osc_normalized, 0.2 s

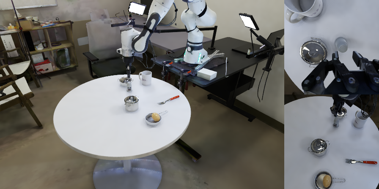R 537 -120 126, 0 0 -100, 55 83 0, 41. Camera 1220 1002 799, -49 -69 -54, -81 58 0

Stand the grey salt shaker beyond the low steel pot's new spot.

[0.010, 0.006, -0.079, 0.000, 0.000, 0.000, -0.36]
